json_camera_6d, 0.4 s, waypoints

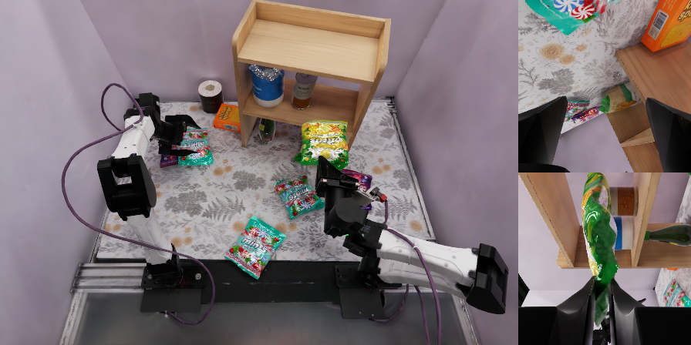R 178 -28 783, 14 -87 48, -4 48 88, 10. L -230 -116 1011, 38 12 92, 12 -99 8, 84. Camera 951, -2 -51 -86
{"right": {"position": [0.178, -0.028, 0.783], "rotation": [0.990, 0.140, -0.035, -0.037, 0.475, 0.879], "gripper": 0.010}, "left": {"position": [-0.230, -0.116, 1.011], "rotation": [-0.917, -0.080, 0.391, 0.122, -0.989, 0.082], "gripper": 0.084}}

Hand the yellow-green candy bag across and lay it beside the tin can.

{"right": {"position": [0.188, -0.078, 0.836], "rotation": [0.962, 0.220, -0.159, 0.018, 0.533, 0.846], "gripper": 0.000}, "left": {"position": [-0.250, -0.111, 1.049], "rotation": [-0.980, 0.070, 0.184, -0.003, -0.939, 0.344], "gripper": 0.085}}
